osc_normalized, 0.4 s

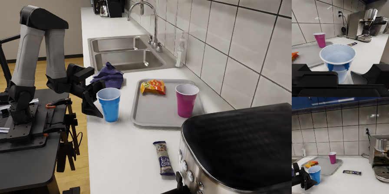R 301 4 35, 73 -66 -16, -67 -74 -1, 73. Camera 269 -740 524, 22 84 -50, 97 -26 0

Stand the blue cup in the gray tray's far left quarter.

[0.055, -0.046, -0.012, 0.000, 0.002, 0.001, -1.00]
